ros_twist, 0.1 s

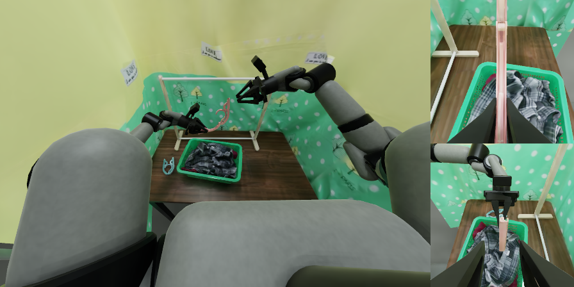R 528 -46 456, 3 91 -42, 100 -3 1, 36. L 531 101 287, -3 -89 -45, -100 3 1, 10. Base. Camera 63 58 677, 69 -1 -72, -1 -100 0

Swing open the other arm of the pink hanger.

right_twist: {linear: {x: -0.004, y: 0.017, z: -0.035}, angular: {x: -0.06, y: 0.05, z: -0.01}}
right_gripper: {position: 0.035}
left_twist: {linear: {x: 0.000, y: 0.000, z: 0.000}, angular: {x: 0.00, y: 0.00, z: 0.00}}
left_gripper: {position: 0.000}
cmd_vel: {linear: {x: 0.000, y: 0.000}, angular: {z: 0.00}}
